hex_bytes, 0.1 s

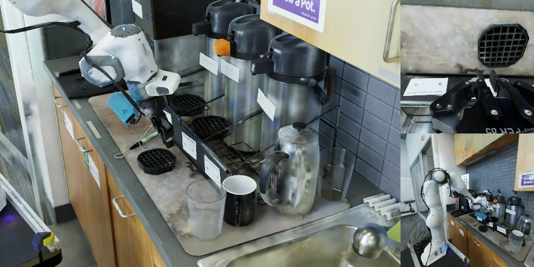R -92 724 1278, 27 95 14, -45 0 89, 19. Camera 973, 0 48 88, 100 1 0

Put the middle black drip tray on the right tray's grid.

72487274C81D7B885EC68
